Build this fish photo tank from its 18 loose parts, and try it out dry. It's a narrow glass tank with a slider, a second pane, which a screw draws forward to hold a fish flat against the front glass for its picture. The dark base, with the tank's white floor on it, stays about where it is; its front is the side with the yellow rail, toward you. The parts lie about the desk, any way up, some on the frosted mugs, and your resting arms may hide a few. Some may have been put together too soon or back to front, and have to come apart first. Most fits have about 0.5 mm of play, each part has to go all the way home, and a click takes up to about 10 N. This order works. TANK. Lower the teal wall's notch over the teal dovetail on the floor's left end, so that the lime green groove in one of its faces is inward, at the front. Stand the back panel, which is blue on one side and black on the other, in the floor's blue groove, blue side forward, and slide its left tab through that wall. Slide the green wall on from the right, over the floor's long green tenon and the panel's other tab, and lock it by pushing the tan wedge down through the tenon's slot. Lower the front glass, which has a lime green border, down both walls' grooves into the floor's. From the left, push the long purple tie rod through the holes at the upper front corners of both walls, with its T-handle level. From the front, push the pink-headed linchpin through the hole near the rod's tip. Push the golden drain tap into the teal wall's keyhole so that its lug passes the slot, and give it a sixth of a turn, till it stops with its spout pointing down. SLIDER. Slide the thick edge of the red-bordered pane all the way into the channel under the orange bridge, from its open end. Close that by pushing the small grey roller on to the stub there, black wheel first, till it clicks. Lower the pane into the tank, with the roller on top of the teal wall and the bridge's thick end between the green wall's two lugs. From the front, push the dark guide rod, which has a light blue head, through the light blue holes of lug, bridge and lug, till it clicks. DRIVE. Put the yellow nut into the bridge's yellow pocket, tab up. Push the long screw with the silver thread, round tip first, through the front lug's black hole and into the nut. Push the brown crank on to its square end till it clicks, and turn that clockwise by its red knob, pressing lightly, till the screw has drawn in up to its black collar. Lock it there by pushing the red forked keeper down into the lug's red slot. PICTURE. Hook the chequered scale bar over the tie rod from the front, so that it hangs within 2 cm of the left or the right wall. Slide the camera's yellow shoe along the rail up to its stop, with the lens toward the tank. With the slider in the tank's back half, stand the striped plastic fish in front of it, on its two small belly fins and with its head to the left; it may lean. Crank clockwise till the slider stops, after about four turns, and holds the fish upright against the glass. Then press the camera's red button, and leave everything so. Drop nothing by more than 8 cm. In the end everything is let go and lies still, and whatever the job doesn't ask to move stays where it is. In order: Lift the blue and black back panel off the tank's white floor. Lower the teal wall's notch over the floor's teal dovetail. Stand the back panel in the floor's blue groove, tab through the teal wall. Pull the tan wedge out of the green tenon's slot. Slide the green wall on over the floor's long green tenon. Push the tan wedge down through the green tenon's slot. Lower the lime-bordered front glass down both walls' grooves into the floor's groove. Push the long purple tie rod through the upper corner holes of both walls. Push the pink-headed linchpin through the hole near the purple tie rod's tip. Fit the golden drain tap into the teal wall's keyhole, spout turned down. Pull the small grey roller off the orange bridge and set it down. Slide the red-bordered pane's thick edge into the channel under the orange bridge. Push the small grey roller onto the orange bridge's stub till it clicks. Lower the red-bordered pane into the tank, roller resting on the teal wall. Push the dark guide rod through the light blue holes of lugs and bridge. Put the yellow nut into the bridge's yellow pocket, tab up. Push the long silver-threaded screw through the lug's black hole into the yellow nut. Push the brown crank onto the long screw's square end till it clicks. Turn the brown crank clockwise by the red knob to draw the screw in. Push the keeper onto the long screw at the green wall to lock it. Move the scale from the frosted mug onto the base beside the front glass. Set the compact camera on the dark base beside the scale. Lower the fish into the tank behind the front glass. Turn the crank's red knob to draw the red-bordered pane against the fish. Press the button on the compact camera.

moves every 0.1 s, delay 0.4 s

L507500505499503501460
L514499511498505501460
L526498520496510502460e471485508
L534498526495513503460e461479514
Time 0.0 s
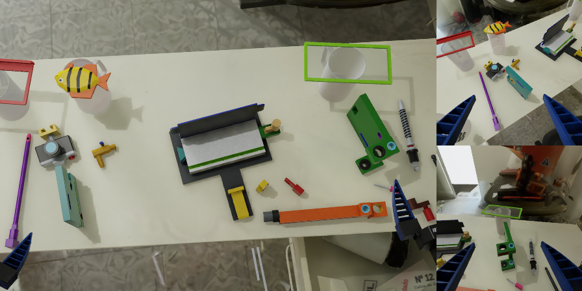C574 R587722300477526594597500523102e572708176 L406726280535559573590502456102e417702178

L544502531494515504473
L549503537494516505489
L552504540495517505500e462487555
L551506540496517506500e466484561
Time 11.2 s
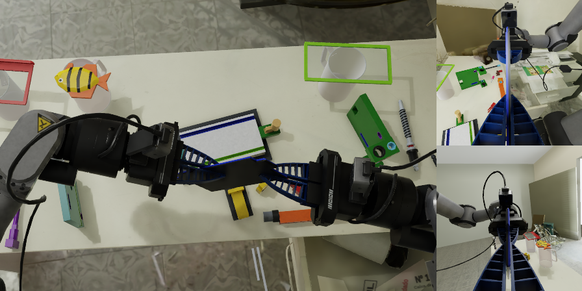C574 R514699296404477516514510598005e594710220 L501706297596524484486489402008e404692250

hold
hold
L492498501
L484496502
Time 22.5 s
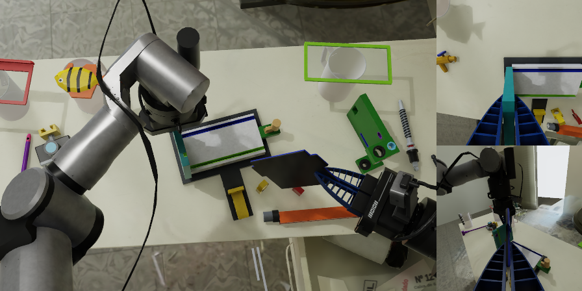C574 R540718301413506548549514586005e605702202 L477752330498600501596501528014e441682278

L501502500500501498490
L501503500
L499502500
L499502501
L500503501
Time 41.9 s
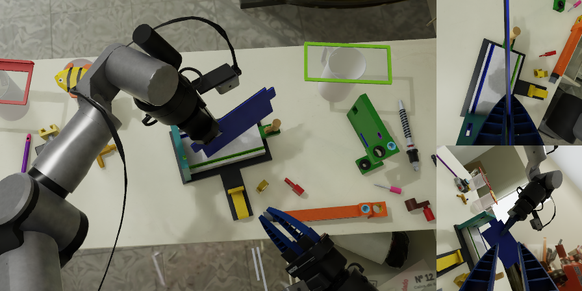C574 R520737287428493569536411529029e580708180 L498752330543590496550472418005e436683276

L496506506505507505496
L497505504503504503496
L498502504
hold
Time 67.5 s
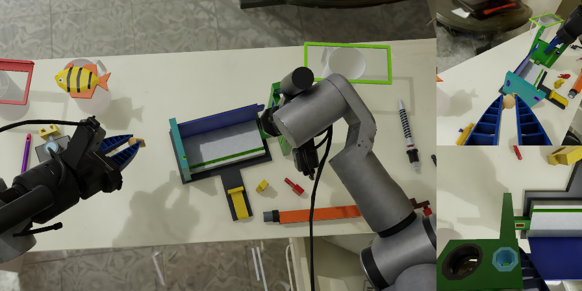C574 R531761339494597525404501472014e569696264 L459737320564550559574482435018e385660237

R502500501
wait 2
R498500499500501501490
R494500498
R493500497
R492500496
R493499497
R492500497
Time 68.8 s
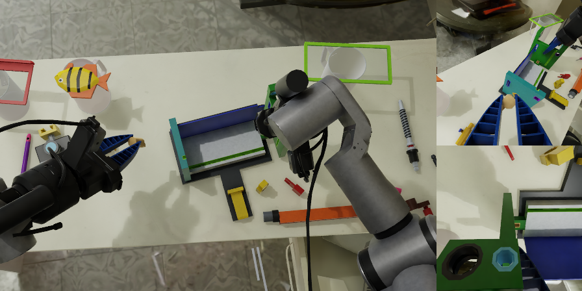C574 R529761339494597525404501473014e568697264 L459737320564550559574482435018e385660237

R497500499
R497500499
R498500499
R498500499
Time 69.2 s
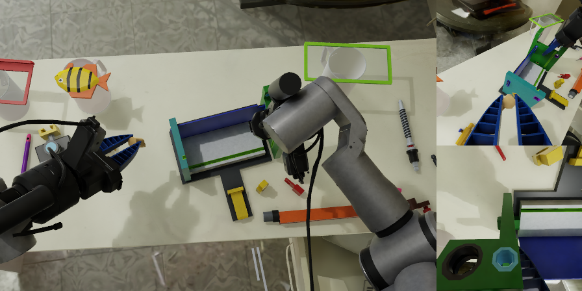C574 R527761338493597525404500473014e569696265 L459737320564550559574482435018e385660237

R498499499
R498499499
R498500499
R498500500
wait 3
R497500499
R496499498
R496499498
R495500499
R496500499
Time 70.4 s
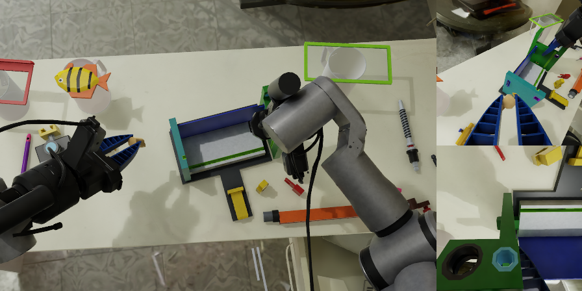C574 R526761338493597525404500472014e569696265 L459737320564550559574482435018e385660237

R496499499
R496499499
R496500499
R496500499
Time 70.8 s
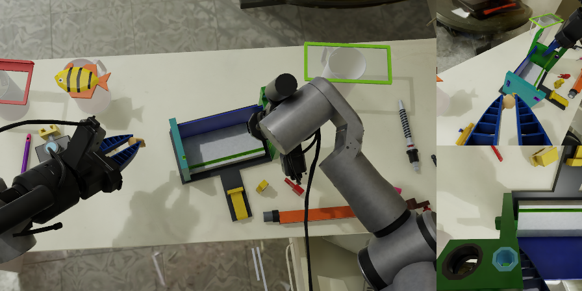C574 R525761337494597525404501473014e568696265 L459737320564550559574482435018e385660237

R496499499
R496499499
R496500499
R496500499
R496499499
R496499499
R496500499
R496500499
R499499500
R501499500
R503499501
R505499501500501501490
R502499501
R499499501
Re503496503
R497499500e503495504
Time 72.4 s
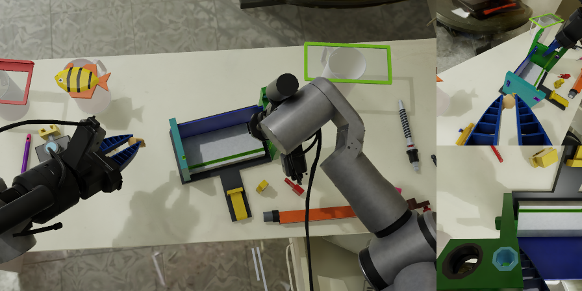C574 R526761337493597524404500472014e568696265 L459737320564550559574482435018e385660237

R496499500
R496499500
R496499500
R497499500
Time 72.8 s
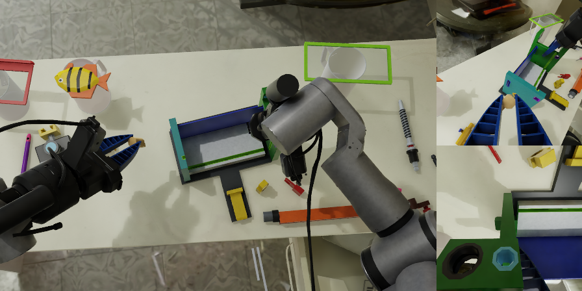C574 R525761337493597524404500474014e569695265 L459737320564550559574482435018e385660237

R497499500
R497499501
R498499501
R498499501
R498499500
R498499500
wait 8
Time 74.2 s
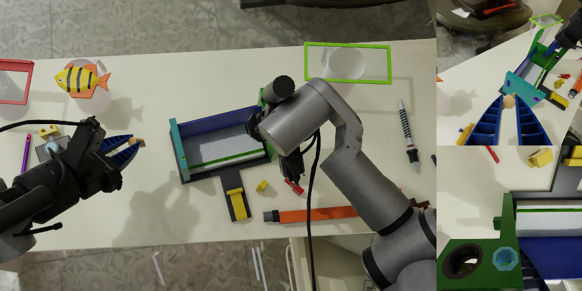C574 R525761337493597524404500474014e569695266 L459737320564550559574482435018e385660237

hold
R499500500
R498500499500500499490
R496501499
R496500498500500498490
R498500499
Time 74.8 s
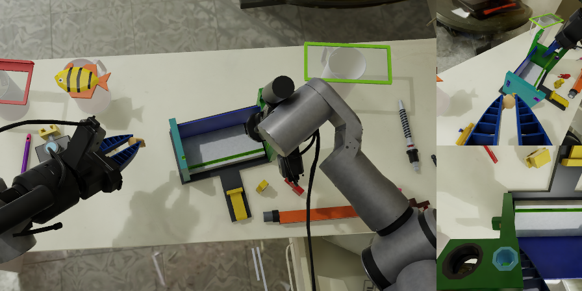C574 R524761336493597524404499473014e569695266 L459737320564550559574482435018e385660237

hold
hold
hold
R500500500500499500524
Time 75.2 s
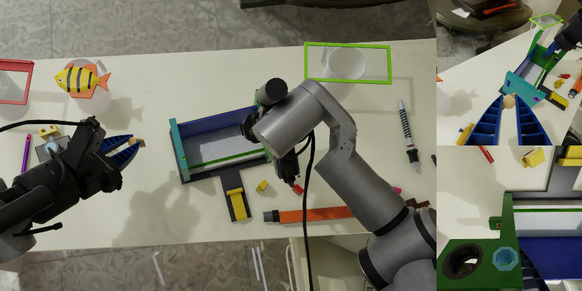C574 R523761336494597525404501474014e568695266 L459737320564550559574482435018e385660237

R500500500500499500524
R502501500500500499518
R509505498
R507505498
R505504498
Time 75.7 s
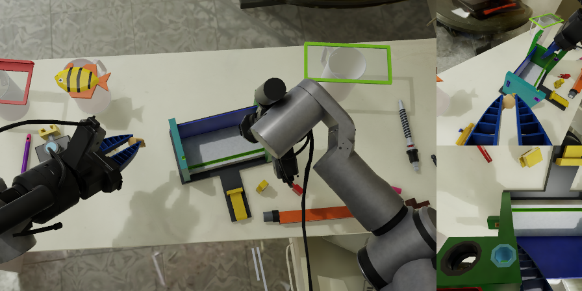C574 R521760336493597525404500473027e567695266 L459737320564550559574482435018e385660237

R504502499
R503491497
R502481495
R500475496
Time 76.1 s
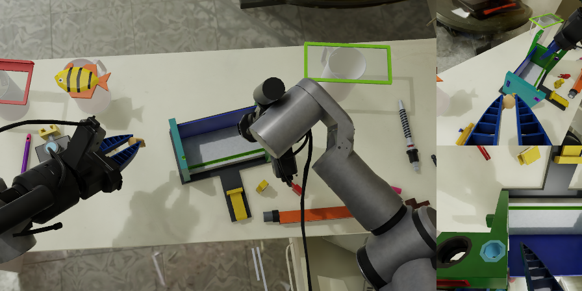C574 R521760336493597525404500473037e567695266 L459737320564550559574482435018e385660237

R501475496
R500483498504496499505
R498491499507493497505
R497496496511487494500e515500497
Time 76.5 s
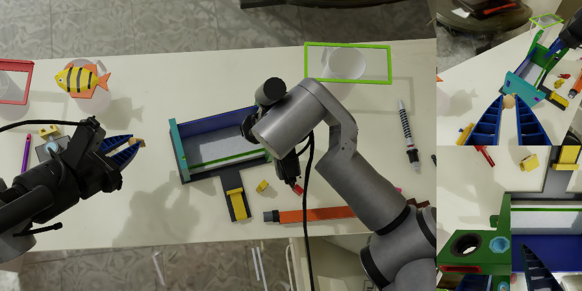C574 R522756334494597524404501473037e569694266 L459737320564550559574482435018e385660237

R497495496514482492500e520500495
R498494494517478489500
R496492492520475488500
R495493490520474488500
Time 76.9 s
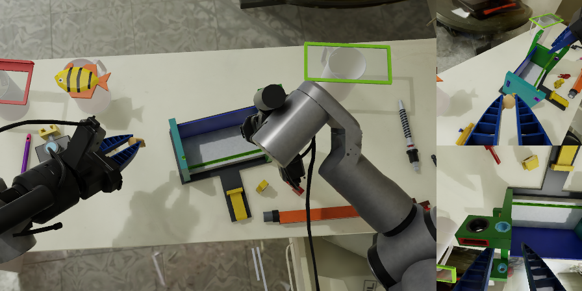C574 R522750333496595531406507466041e572694266 L459737320564550559574482435018e385660237

R497494490520474487500
R497494490520475486500
R497495488520476486500e523503484
R497496487520476485500e523502484
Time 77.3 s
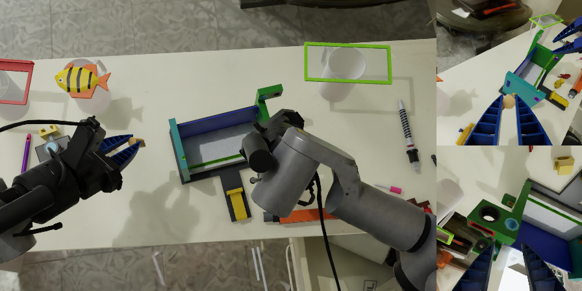C574 R521746332497584554425534444041e581695262 L459737320564550559574482435018e385660237

R498497487519477484500
R499497488519477483500
R499497488519477483500
R500498487519478483500e521495485
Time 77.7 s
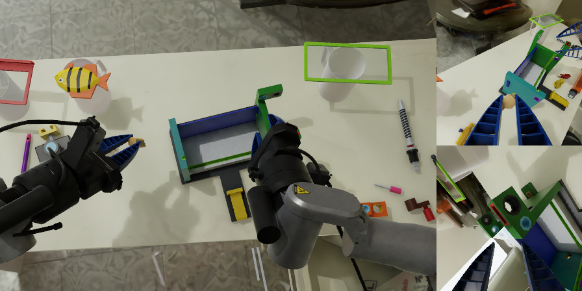C574 R519742330490564576458566438041e591695257 L459737320564550559574482435018e385660237

R500498488520478482500e520495485
R501500488519479482500
R501500489519480481500
R501500490520480481500 L506498501498500502490
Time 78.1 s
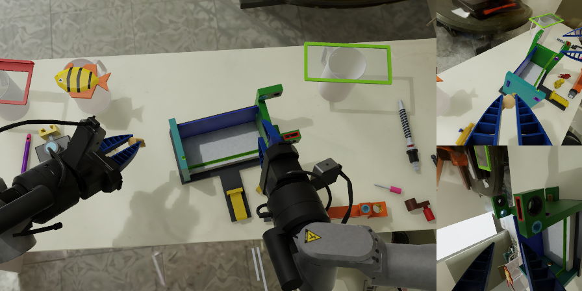C574 R518739327478547586493587451041e599692253 L459737320564550559574482435018e385660237

R500499491520480481500 L511496501496500504490
R502500492520480481500 L521491502495500506490
R500499492521480481500e512488496 L526490502494500509490
R502501493521481480500e510489497 L535486502493500510490
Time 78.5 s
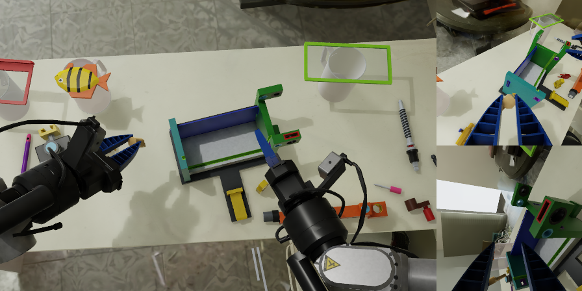C574 R517736322458527587533593487041e607688248 L460737320563551558574482435018e385660238

R502501493521481481500 L542486501492500511490
R501500494521481481500 L547488501493500511490
R500501495521481481500 L548491501493499512490
R500500495519483484500 L551496500493499513490
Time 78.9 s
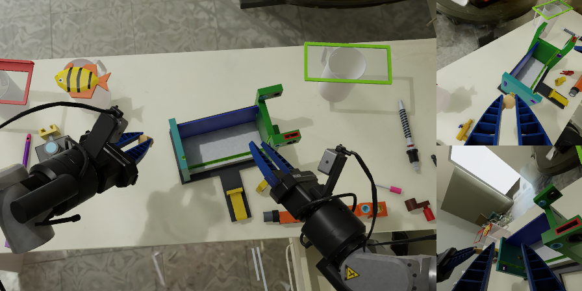C574 R515735317439517577557577528041e611683247 L466735321554564555578487438018e387657244

R501501496516486485500 L554498499493499513490
R500500497513489488500 L552502497492498513490
R499499498511491491500 L549504496493498512490
R500500498507493493500 L541504496495499510490
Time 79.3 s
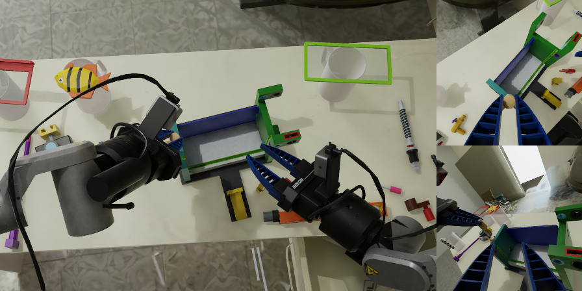C574 R515735314423515562561546565041e613677249 L481733321538579548582496443018e398661260

R500500499505496495500 L534504496496499509490
R500500501502498498500e501500498 L523503497498499507490
L517501496499500504490
R501499502 L508501497
